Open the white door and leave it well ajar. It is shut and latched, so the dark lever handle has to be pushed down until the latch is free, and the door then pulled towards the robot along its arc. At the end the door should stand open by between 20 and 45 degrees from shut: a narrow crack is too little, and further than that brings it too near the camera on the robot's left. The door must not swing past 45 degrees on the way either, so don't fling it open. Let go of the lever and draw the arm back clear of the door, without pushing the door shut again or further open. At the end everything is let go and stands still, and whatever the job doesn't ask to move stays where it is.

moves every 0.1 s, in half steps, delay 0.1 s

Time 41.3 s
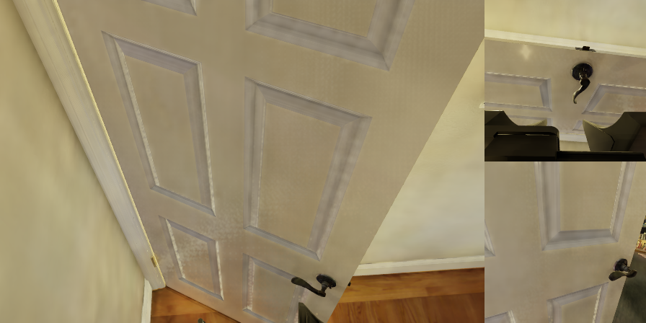C552 R544802352511501599509600498075

hold
hold
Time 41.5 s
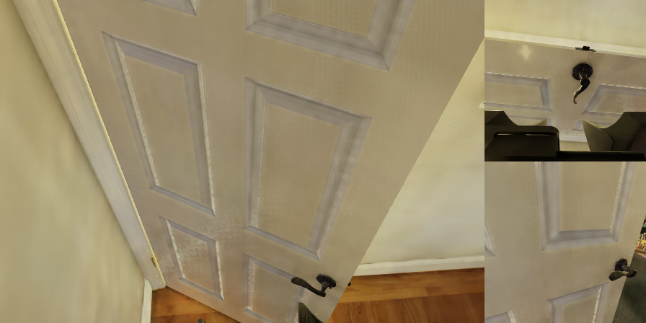C552 R544802352511501599509600498075

hold
hold
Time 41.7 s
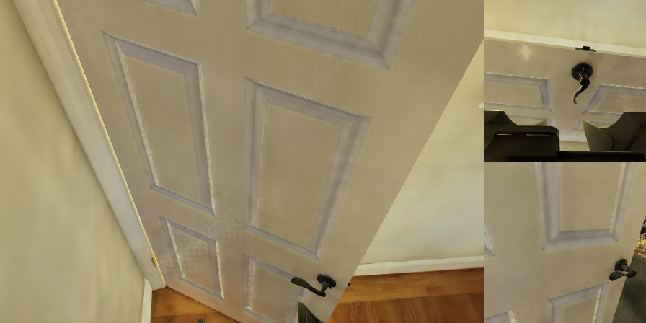C552 R544802352511501599509600498075

done
